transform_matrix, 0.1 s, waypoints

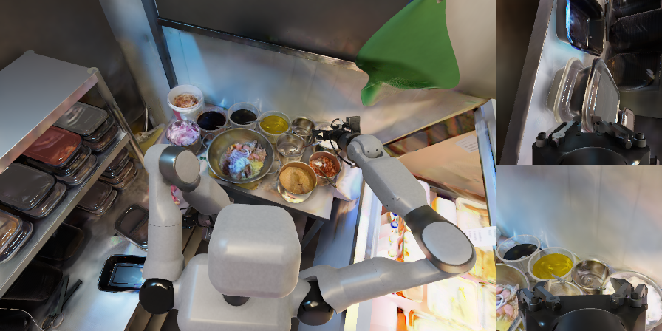R 654 -308 314, 78 25 -58, 29 -96 -1, 88. L 262 322 101, -4 88 -47, -2 47 88, 13. Camera -89 -17 1141, 54 1 -84, 6 -100 2
right matrix: 0.556 0.295 0.777 0.654 0.159 -0.955 0.249 -0.308 0.816 -0.015 -0.578 0.314; gripper: 0.088
left matrix: -0.999 -0.024 -0.036 0.262 -0.043 0.473 0.880 0.322 -0.004 0.881 -0.474 0.101; gripper: 0.013

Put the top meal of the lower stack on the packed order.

left matrix: -0.999 -0.022 -0.046 0.260 -0.051 0.483 0.874 0.319 0.003 0.876 -0.483 0.097; gripper: 0.032
